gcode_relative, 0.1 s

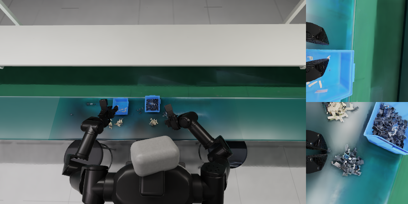R 446 -99 16, 35 14 -93, 37 -93 0, 7. L 553 334 51, 71 -5 -71, 1 -100 7, 29. Camera 33 -15 1297, 41 2 -91, 1 -100 -2

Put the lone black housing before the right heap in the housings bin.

T1 G91 G1 X-0.9 Y0.1 Z2.5 A0.0 B0.0 C0.0 S0.0
T2 G91 G1 X-2.8 Y-0.5 Z6.1 A0.0 B0.0 C0.0 S29.6
